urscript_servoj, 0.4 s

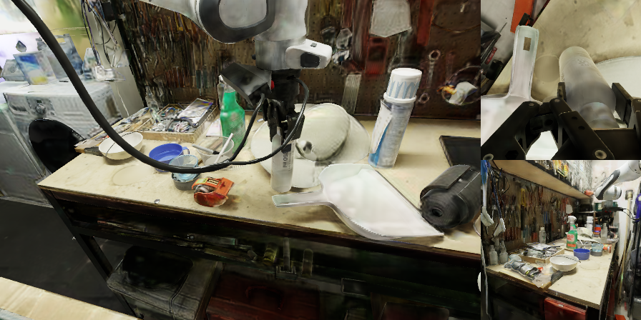R joints -31 30 -25 -83 16 114 -7, 456 -544 161, 3 -1 -100, 80 61 1, 50. Camera -25 -613 447, 78 27 -56, 28 -96 -8
servoj([-0.5380, 0.5319, -0.4447, -1.4458, 0.2741, 1.9821, -0.1188])
rq_move(110)

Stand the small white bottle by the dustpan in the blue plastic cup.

servoj([-0.4118, 0.3604, -0.4796, -1.5757, 0.1905, 1.9227, 0.1159])
rq_move(226)
